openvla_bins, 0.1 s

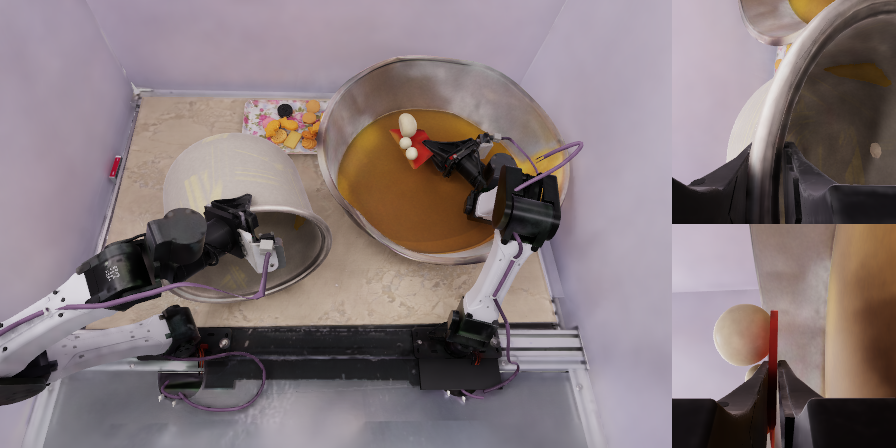R 232 -200 1024, -61 -72 32, -10 48 87, 5. L -153 -34 729, 60 -46 66, 9 85 52, 19. Camera 965, 4 -45 -89

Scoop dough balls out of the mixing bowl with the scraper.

128 128 128 128 128 128 0 128 128 128 128 128 128 0
